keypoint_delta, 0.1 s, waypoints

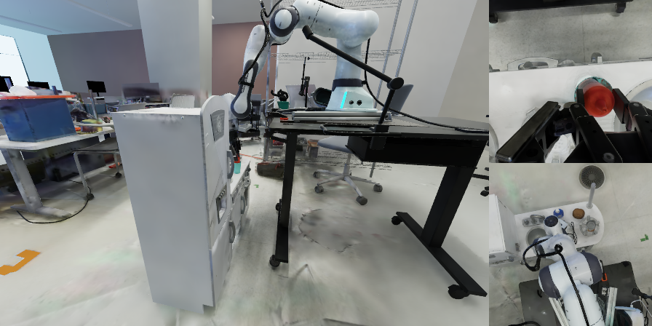R -41 349 1042, 20 98 -5, -26 0 -96, 35. Camera 442, 0 34 94, 100 -1 0

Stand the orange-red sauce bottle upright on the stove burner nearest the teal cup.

R507436499491500467509500534
